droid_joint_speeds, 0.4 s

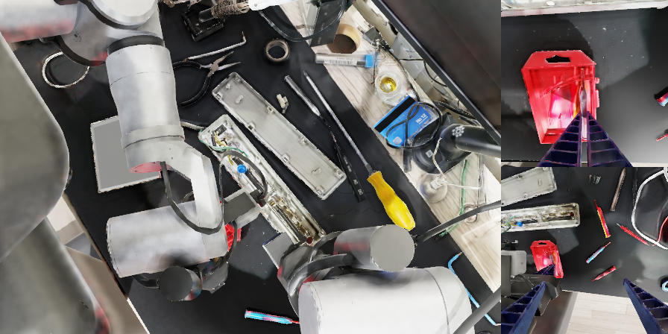R joints -39 -74 27 -133 -88 91 -28, 248 -210 194, 1 18 -98, 0 -98 -18, 103. L joints -72 9 -87 -102 55 86 -25, 168 -77 30, 9 0 -100, 4 -100 0, 8. Camera 176 -200 951, 14 21 -97, 82 -57 0

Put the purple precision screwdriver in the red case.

[0.00, 0.00, 0.00, 0.00, 0.00, 0.00, 0.00, 0.00, 0.07, 0.03, 0.06, 0.17, 0.19, -0.13, 0.25, 1.00]
